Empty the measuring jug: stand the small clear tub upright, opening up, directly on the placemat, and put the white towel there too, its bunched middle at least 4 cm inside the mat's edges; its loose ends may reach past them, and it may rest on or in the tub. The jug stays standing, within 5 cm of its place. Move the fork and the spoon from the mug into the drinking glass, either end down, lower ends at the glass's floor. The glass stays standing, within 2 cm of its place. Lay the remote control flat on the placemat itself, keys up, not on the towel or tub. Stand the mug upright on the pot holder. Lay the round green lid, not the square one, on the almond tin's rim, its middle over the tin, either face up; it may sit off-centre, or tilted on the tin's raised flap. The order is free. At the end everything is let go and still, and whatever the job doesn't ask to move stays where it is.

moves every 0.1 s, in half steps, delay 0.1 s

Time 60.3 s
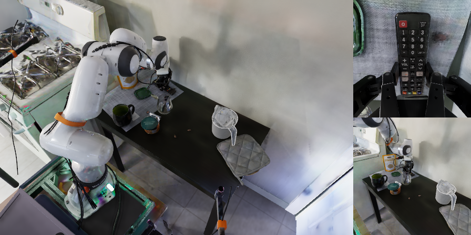C551 R479768524503600500435502424044e438640432

R492510506502504507490
R492510506502504507520
R490510505502504507520
R492510503502502507520
R494508500500500506512
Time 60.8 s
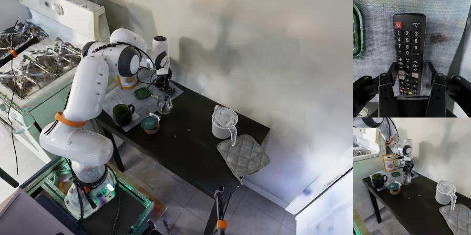C551 R479768525502600500434502425056e438641432

R496502502
hold
R497496500
R497496497
R498498496
